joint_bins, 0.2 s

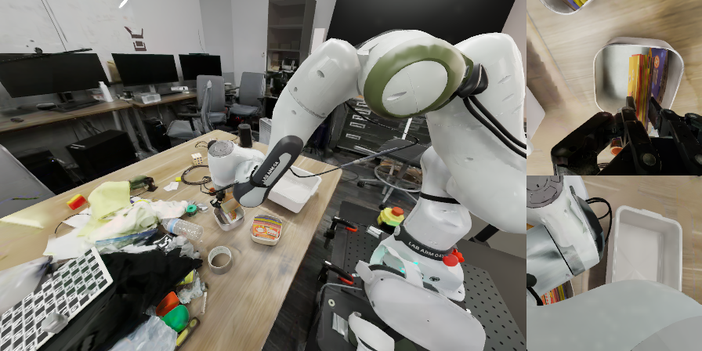R joints 25 39 -14 -110 -18 156 52, 652 108 105, 22 -20 -96, 38 92 -11, 17. Camera 276 507 657, 37 -72 -59, -87 -48 3

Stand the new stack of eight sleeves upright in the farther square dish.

125 127 131 128 131 125 124 0
